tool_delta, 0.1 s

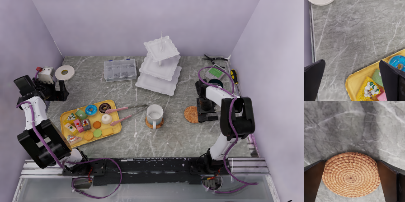R 304 926 475, 35 94 1, -5 3 -100, 90. L -457 784 519, 8 59 81, 100 -1 -10, 90. Camera 944, 2 86 52, 100 -2 0

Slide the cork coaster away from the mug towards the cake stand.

R463501487497496495501 L500500500500500500500
